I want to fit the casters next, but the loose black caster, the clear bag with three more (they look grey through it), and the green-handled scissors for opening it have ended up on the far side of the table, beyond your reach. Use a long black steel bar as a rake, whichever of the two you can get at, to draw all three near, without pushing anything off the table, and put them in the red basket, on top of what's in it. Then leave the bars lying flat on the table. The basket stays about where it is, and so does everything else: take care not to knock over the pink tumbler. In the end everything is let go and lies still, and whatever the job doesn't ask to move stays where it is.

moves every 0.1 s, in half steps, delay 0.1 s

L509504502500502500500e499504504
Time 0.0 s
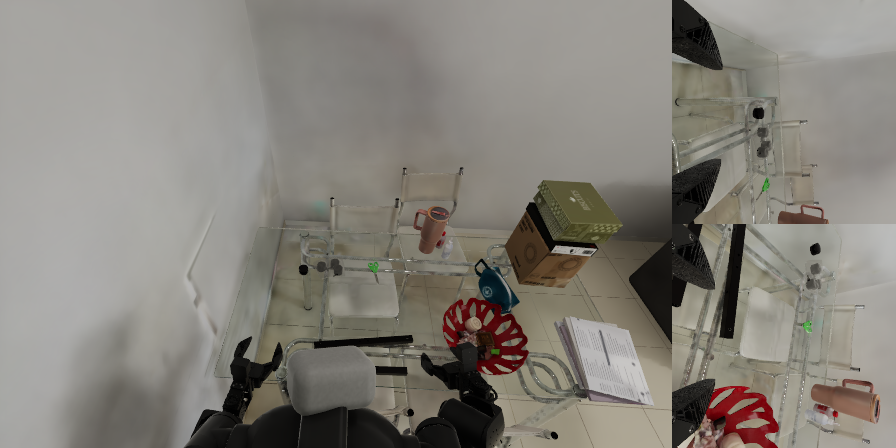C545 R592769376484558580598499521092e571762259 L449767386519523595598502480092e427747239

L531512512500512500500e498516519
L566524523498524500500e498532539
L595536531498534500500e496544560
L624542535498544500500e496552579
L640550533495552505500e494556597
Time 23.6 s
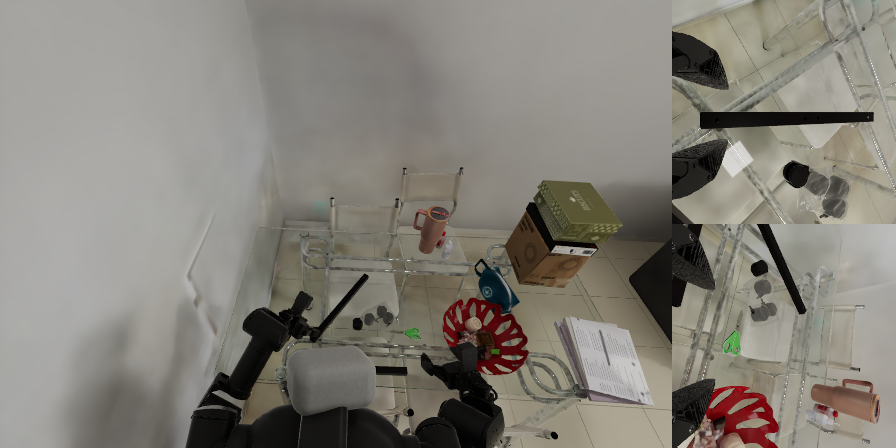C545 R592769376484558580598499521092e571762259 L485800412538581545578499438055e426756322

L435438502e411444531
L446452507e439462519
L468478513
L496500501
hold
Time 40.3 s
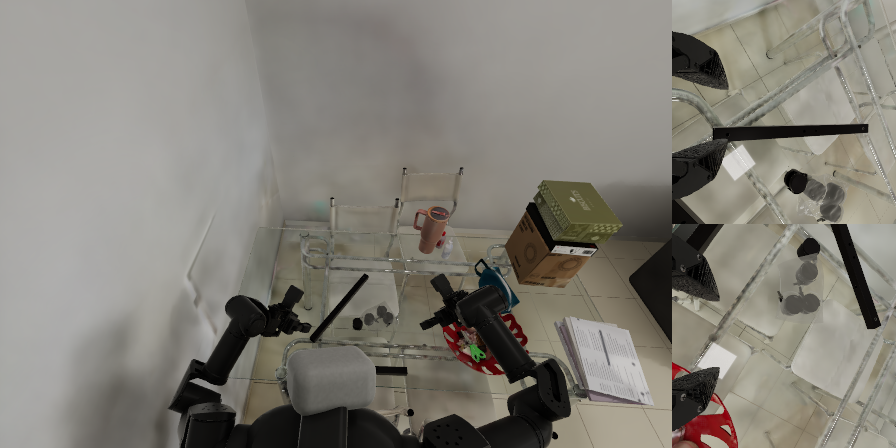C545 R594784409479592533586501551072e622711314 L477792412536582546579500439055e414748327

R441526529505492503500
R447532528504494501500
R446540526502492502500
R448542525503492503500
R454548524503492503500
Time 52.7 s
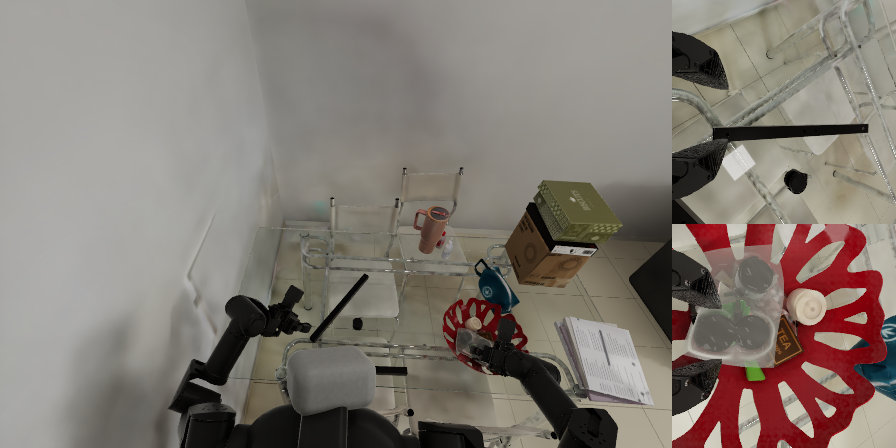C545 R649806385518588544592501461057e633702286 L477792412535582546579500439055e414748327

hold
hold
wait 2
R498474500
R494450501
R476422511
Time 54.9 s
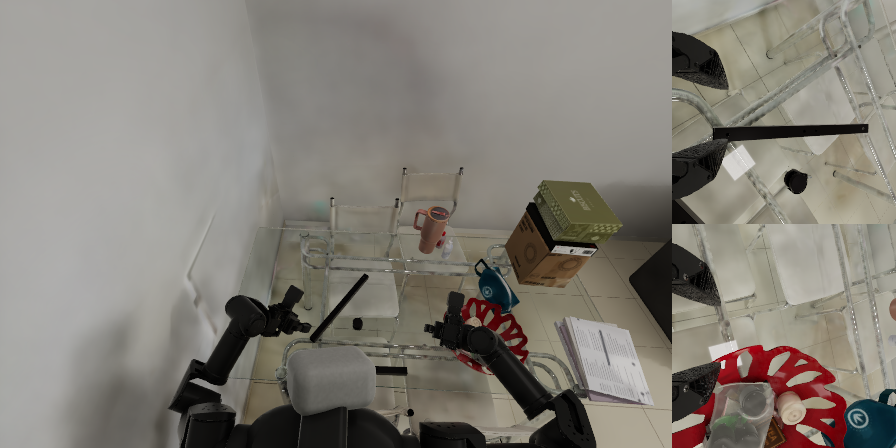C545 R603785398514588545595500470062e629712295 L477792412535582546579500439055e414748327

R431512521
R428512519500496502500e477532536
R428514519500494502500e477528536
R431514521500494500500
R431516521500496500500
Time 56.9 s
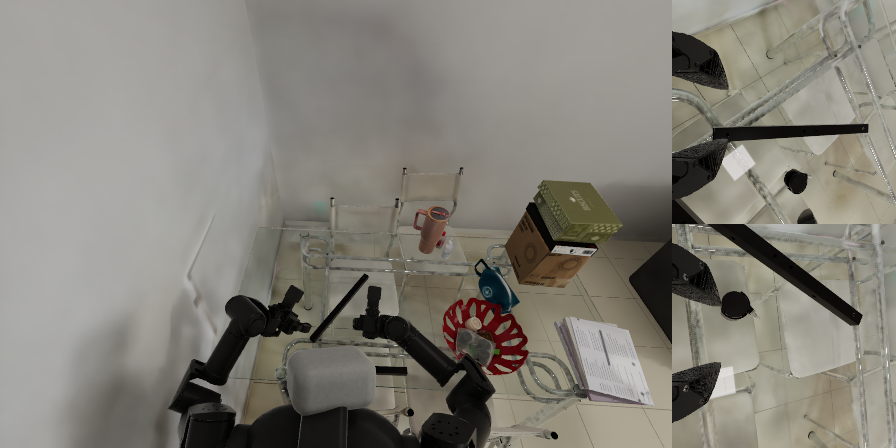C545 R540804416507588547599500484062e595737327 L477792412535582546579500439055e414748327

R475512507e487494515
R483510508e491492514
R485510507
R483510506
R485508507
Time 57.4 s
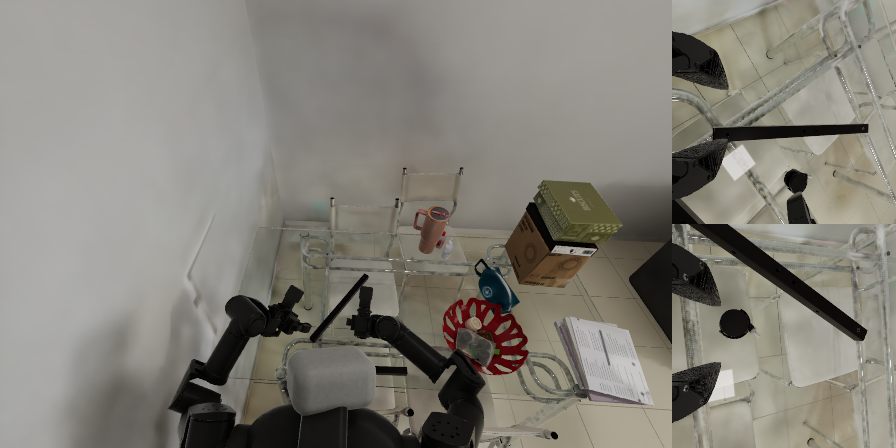C545 R535807417507588547599500485062e591737330 L477792412535582546579500439055e414748327

R487506507
R489504504
R489504504
R491506504
R491506504
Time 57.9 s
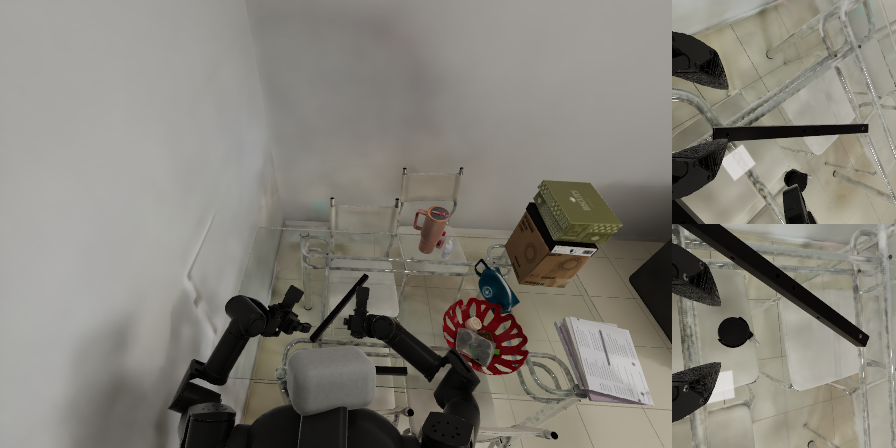C545 R533808418507588547599500485062e588738331 L477792412535582546579500439055e414748327

R495502503
R497500503
hold
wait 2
R500512508500500500510
R501526516500500500510
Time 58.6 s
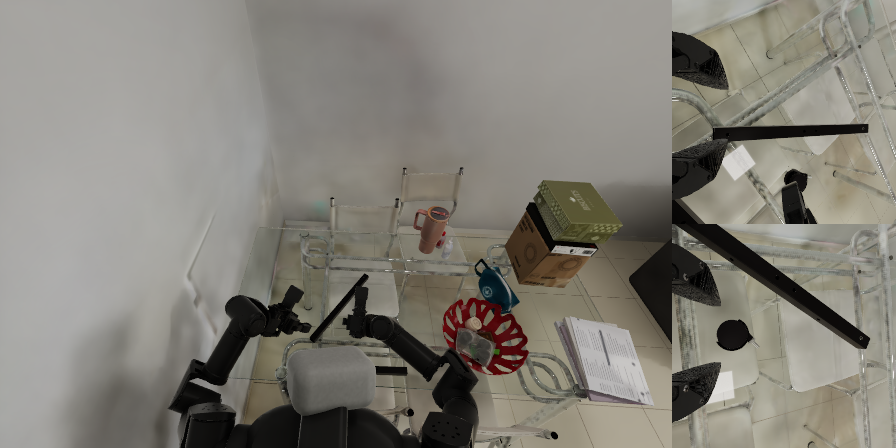C545 R532810420506588547599501486064e587738331 L477792412535582546579500439055e414748327

R503532516500500500508
R505528513
R504524511
R502516510
R502512508
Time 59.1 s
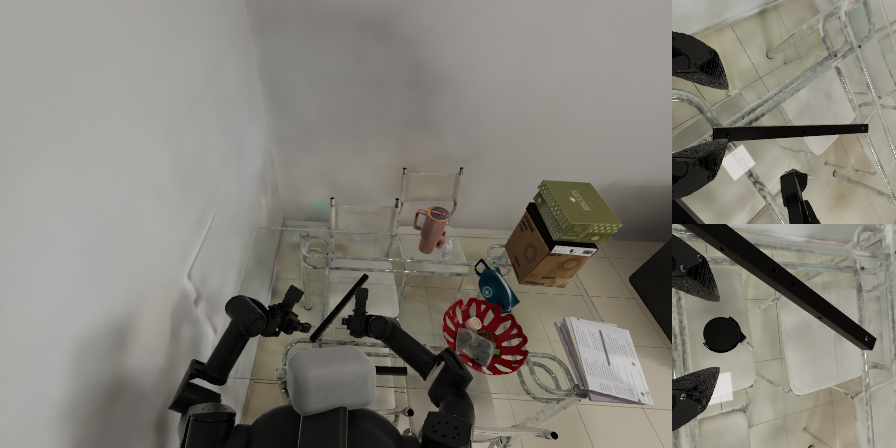C545 R533816423506588547599501486071e584738332 L477792412535582546579500439055e414748327

R501510506
R501510506
R499510506
R501510506
R501510506
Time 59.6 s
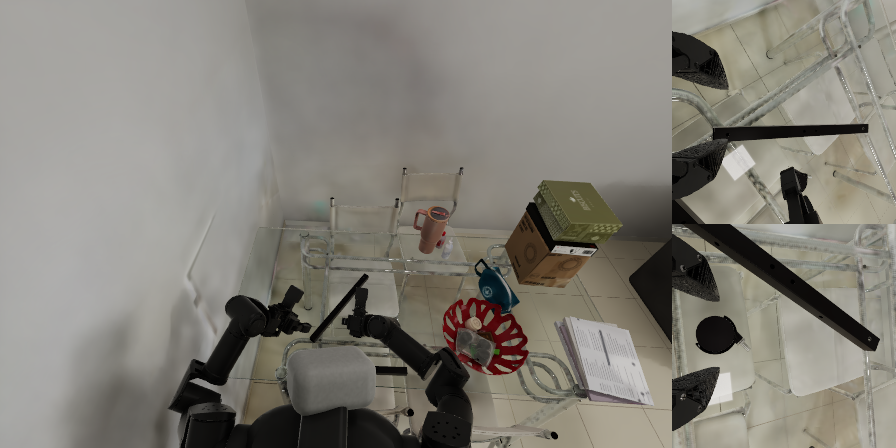C545 R533819424506588547599501486071e583739333 L477792412535582546579500439055e414748327

R501508504
hold
hold
hold
hold
R500500500500500500460
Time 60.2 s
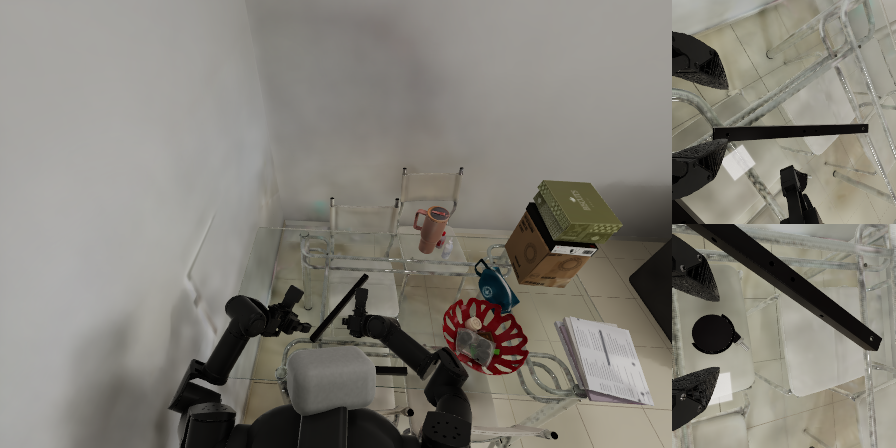C545 R533820425506588547599500486071e582739333 L477792412535582546579500439055e414748327

R500500500500500500460
R500500500500500500460
R500500500500500500460
R500500500500500500460
R500500500500500500460
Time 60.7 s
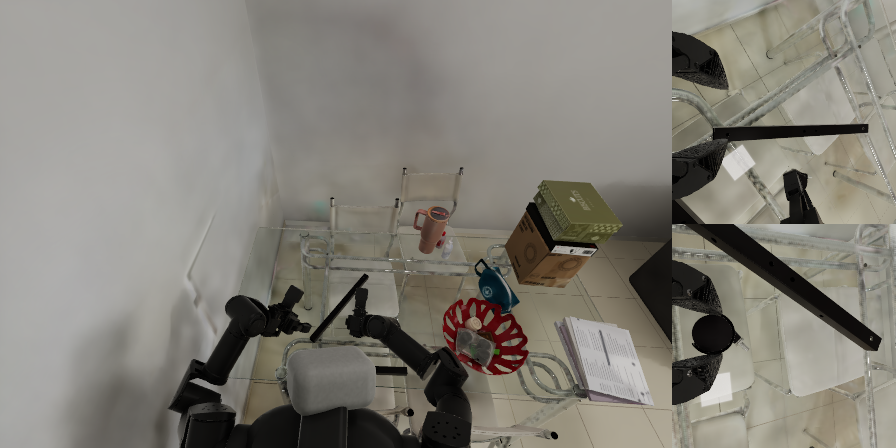C545 R533820425506588547599500486042e583738333 L477792412535582546579500439055e414748327

R500500500500500500460
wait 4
R506474499
R512448497
R539420500
R561410497
R577420498502504500490
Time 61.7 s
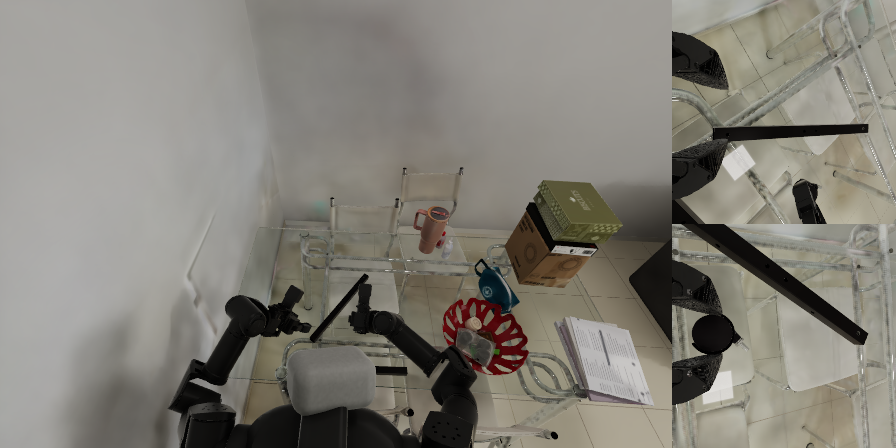C545 R537810423506588546599500486042e588736333 L477792412535582546579500439055e414748327

R573434497
R568452492
R566458492
R564462493
R564464494500502500490
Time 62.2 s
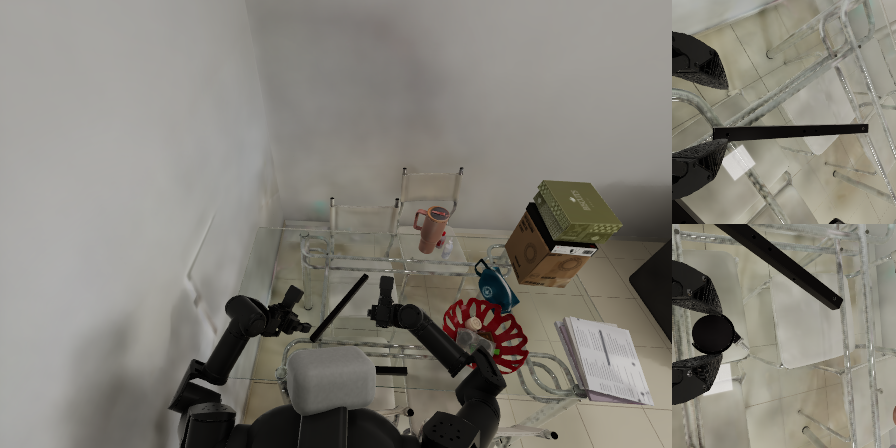C545 R555796421507588546599500485042e602729328 L477792412535582546579500439055e414748327

R564466494
R566468492
R568472492502502500490
R568474494
R565476490
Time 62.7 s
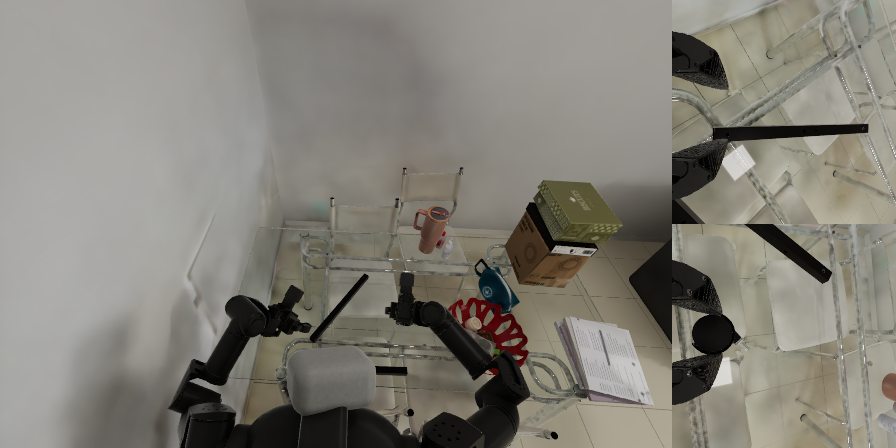C545 R573789419508588547599500483042e612723322 L477792412535582546579500439055e414748327

R567478490500502500490
R570478491
R570478491
R572480493500504500490
R574482492
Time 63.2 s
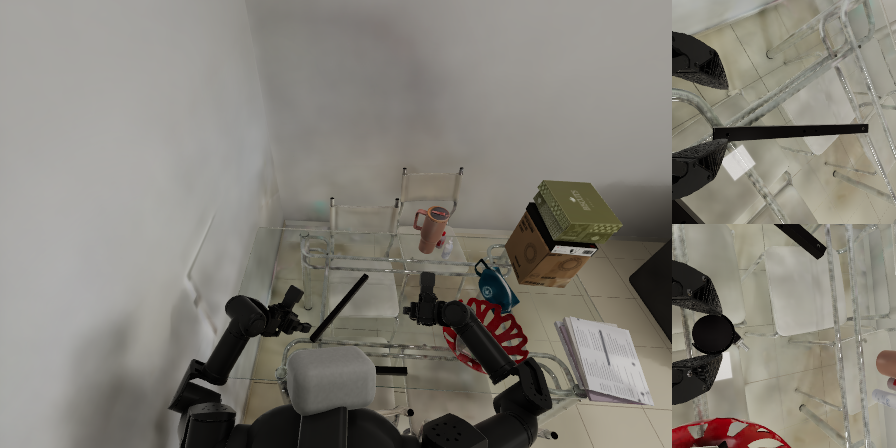C545 R589784417508588546598500482042e620716315 L477792412535582546579500439055e414748327

R572486491
R576486492
R576486492
R576488492
R574490490500504500490
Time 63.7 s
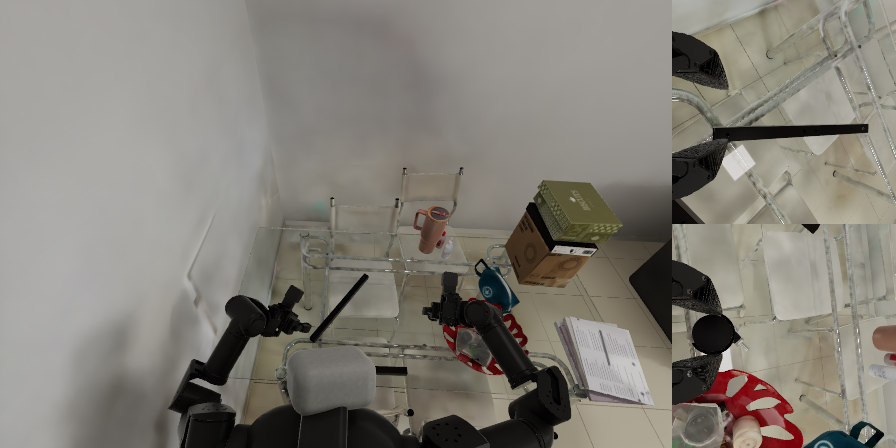C545 R606782414508588546598501482042e624711310 L477792412535582546579500439055e414748327

R576492490
R576494492
R576496492
R574498490502504498490
R576500490
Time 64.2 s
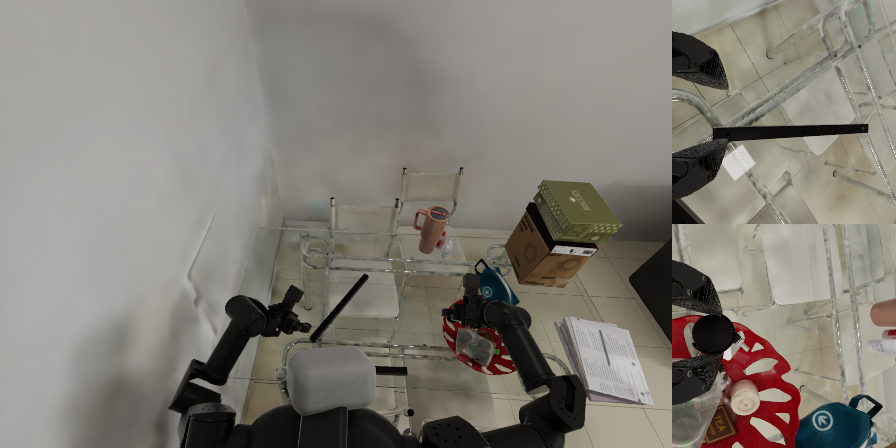C545 R624781412509588546598501480042e627707306 L477792412535582546579500439055e414748327

R573504488
R575508488
R573512488
R573514488500504500490
R571520487
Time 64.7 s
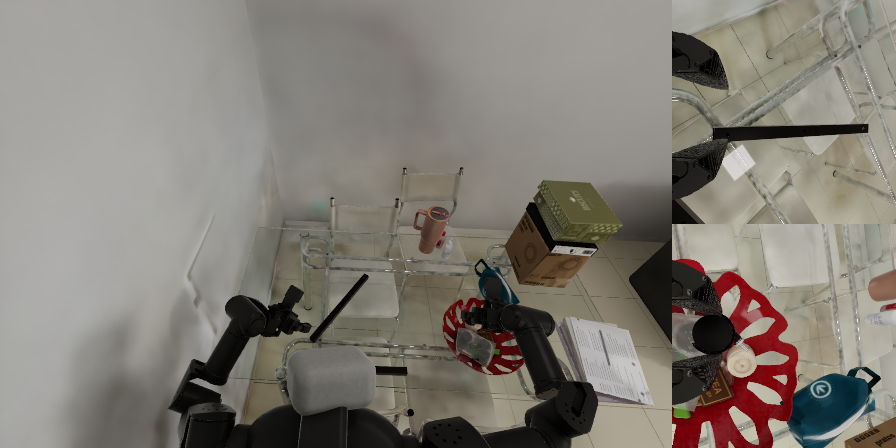C545 R640783410509588547598501480042e628705304 L477792412535582546579500439055e414748327

R569522487
R565530488
R563536491
R553546491498504500490
R547548492
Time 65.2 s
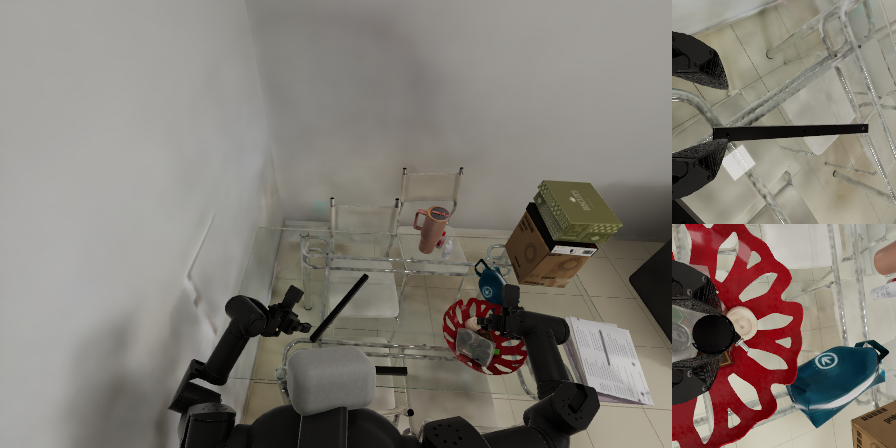C545 R656790408510588547598501478042e628706305 L477792412535582546579500439055e414748327

R525532495
R518530496
R514534499
R515542493
R511530494
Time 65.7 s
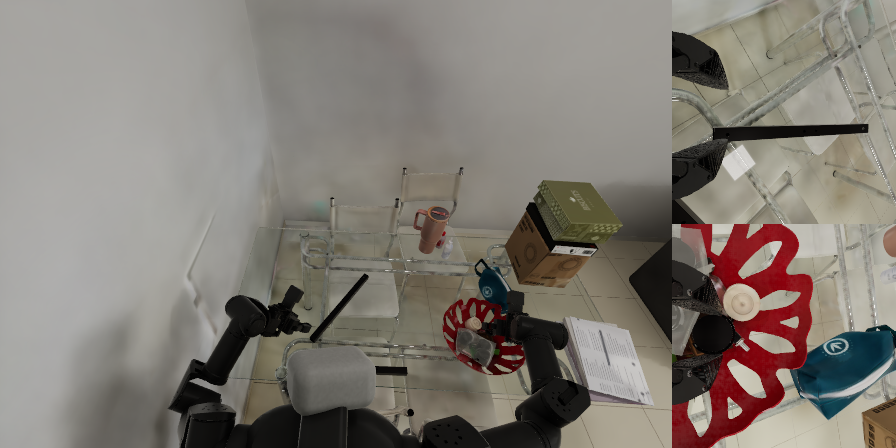C545 R663800408510588547597501477042e625709309 L477792412535582546579500439055e414748327

R507526494
R503522497
R501522496
R501518496
R503516495
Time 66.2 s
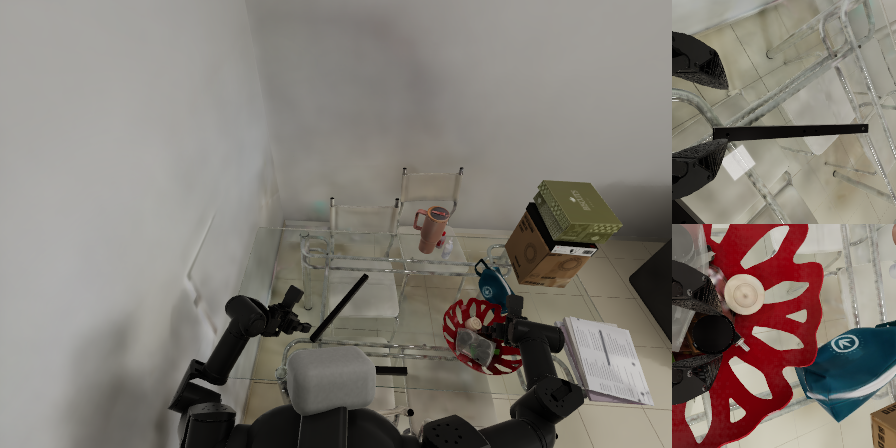C545 R664805407510588547597501477042e624711311 L477792412535582546579500439055e414748327

R501516496
R502514498
R501514496
R501510496
R499508496
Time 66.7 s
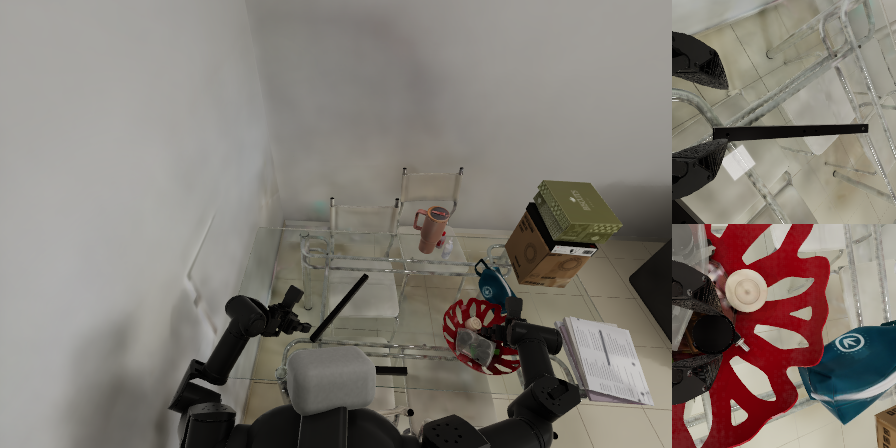C545 R664807407510588546597501477042e623712311 L477792412535582546579500439055e414748327

R500504498
hold
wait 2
R500502498500500500522
R500502498500500500522
R500500500500500500520
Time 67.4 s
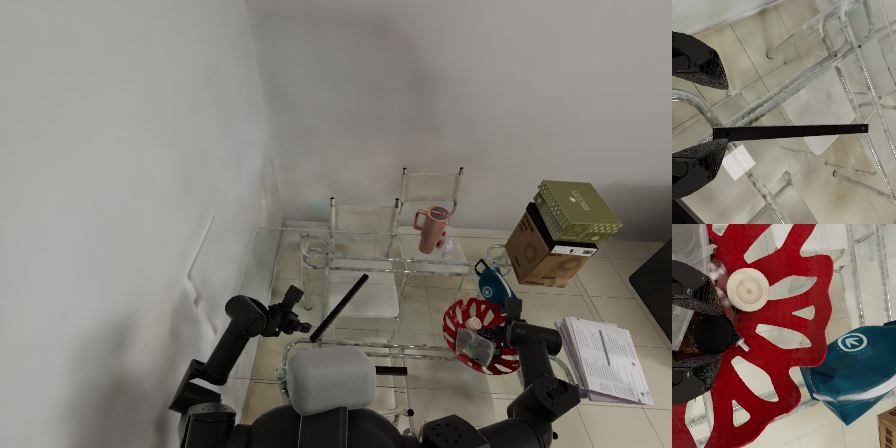C545 R664808407510588546597501477054e623713311 L477792412535582546579500439055e414748327

R500498502500500500509
hold
R500500500
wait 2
R500472498
R499444494
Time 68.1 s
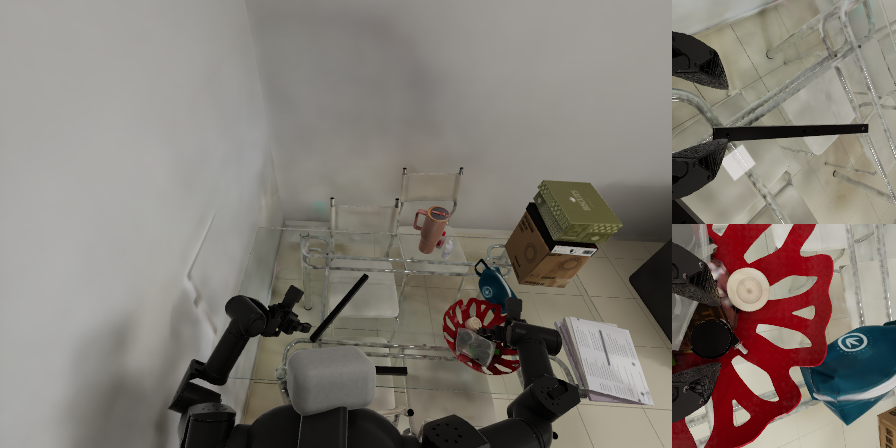C545 R664807406510588546597501477062e624712310 L477792412535582546579500439055e414748327

R501408487
R497394478
R496388472
R491390467
R492404473
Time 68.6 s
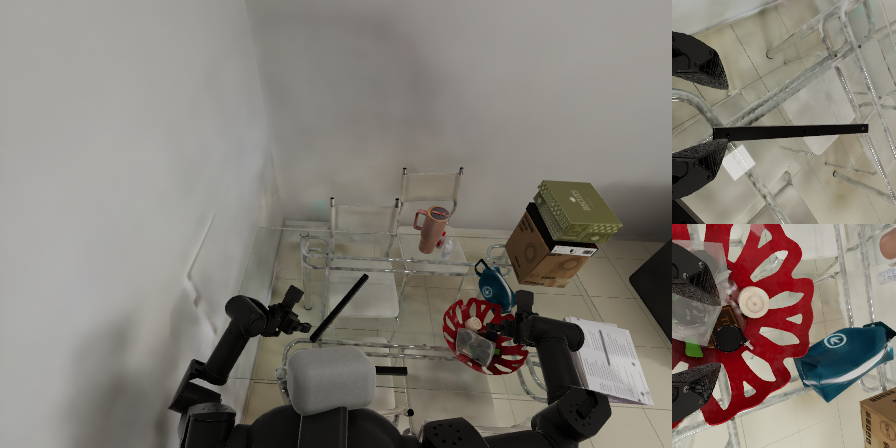C545 R663786400510589545597501477062e630702301 L477792412535582546579500439055e414748327

R495420478
R496456491
R502482500
hold
hold
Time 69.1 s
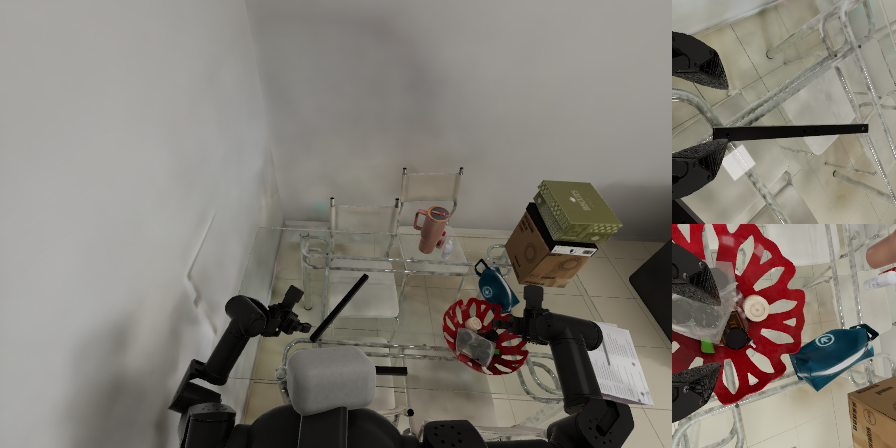C545 R662773396510588546597501477062e632696294 L477792412535582546579500439055e414748327

hold
hold
hold
hold
hold
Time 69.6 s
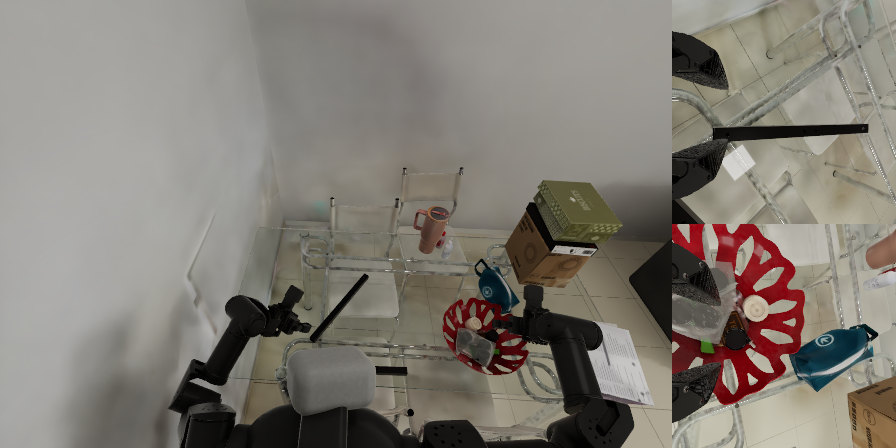C545 R662773396510588546597501477062e632696294 L477792412535582546579500439055e414748327

hold
hold
hold
hold
hold
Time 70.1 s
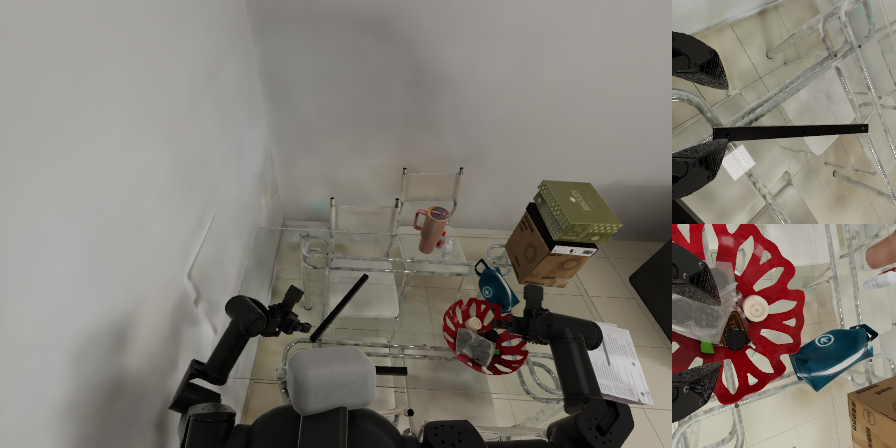C545 R662773396510588546597501477062e632696294 L477792412535582546579500439055e414748327

done
